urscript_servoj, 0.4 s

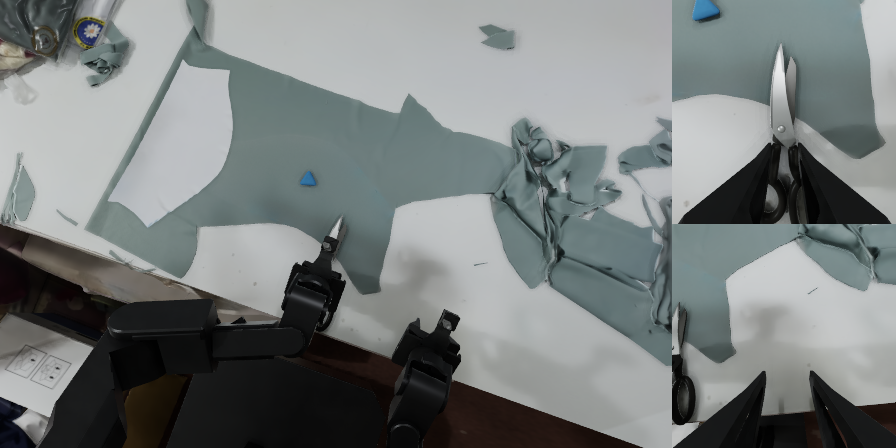R joints -6 14 12 -113 -6 -21 82, 411 -223 90, 58 -5 -81, -9 -100 0, 49. L joints 39 -7 -72 85 34 67 -70, 449 0 20, 42 -1 -91, -2 -100 0, 30. Camera 388 -45 1070, 15 5 -99, 33 -94 0
servoj([-0.1119, 0.2397, 0.2145, -1.9746, -0.1038, -0.3690, 1.4348]) # right
rq_move(131) # right
servoj([0.6731, -0.1231, -1.2571, 1.4883, 0.5894, 1.1711, -1.2229]) # left
rq_move(179) # left

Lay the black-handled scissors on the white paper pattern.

rq_move(130) # right
servoj([0.7516, -0.1634, -1.2930, 1.5780, 0.5434, 1.2336, -1.3794]) # left
rq_move(218) # left
